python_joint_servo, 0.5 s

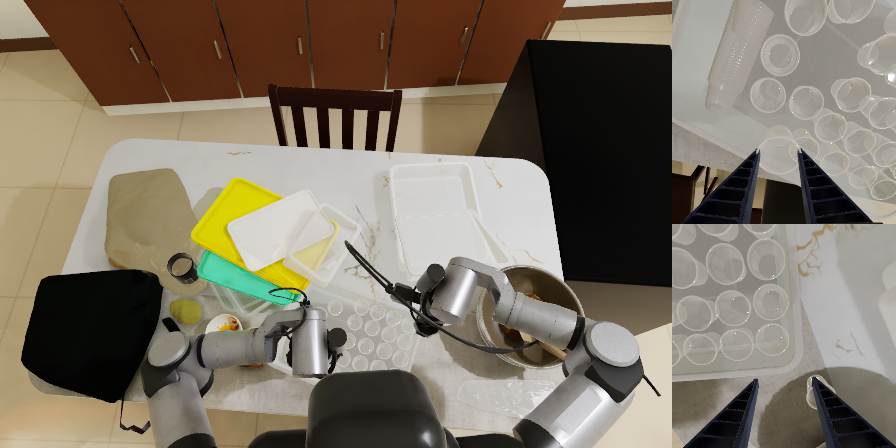R joints -63 -70 60 -116 -78 77 -91, 339 -210 103, 7 13 -99, 88 -47 0, 51. L joints -59 37 -57 -124 61 105 -9, 255 63 95, 8 1 -100, 14 -99 1, 38. Camera 72 7 1215, 44 -1 -90, -6 -100 -2
right.servo_j([-1.097, -1.230, 1.048, -2.028, -1.369, 1.341, -1.583])
right.gripper.move(0.051)
left.servo_j([-1.038, 0.651, -0.988, -2.173, 1.073, 1.837, -0.155])
left.gripper.move(0.038)

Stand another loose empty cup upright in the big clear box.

right.servo_j([-1.032, -1.309, 1.031, -1.864, -1.414, 1.328, -1.891])
left.servo_j([-1.113, 0.686, -1.072, -2.162, 1.113, 1.758, -0.201])
left.gripper.move(0.035)
